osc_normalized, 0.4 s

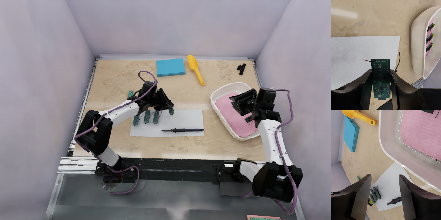R 322 -282 189, 75 14 -64, -52 -47 -71, 47. L 330 43 121, 50 -56 -66, 14 -70 70, 28. Camera -163 24 977, 47 4 -88, 5 -100 -2

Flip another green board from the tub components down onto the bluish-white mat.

[0.139, -0.505, 0.041, -0.545, 0.507, -0.233, -0.08, 0.005, 0.064, -0.121, 0.603, 0.069, -0.203, 0.77]
